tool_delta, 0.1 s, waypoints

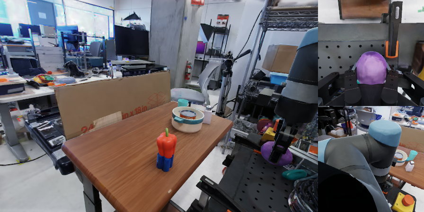R 339 247 344, 0 100 0, 65 0 76, 45. Camera 300, 3 37 93, 100 -8 0

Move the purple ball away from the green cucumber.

R507476500500500476460
